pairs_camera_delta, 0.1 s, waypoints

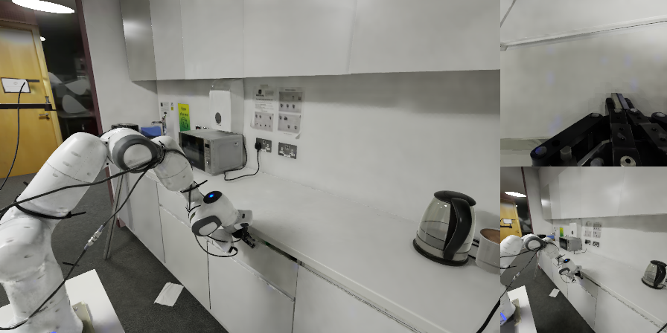R 10 351 1086, 44 71 55, -59 -24 77, 0. Camera 578, 1 -95 -30

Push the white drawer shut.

position x=+4 y=-4 z=+5 rotation rx=+0.7 ry=+0.9 rz=-0.1 grip=+40
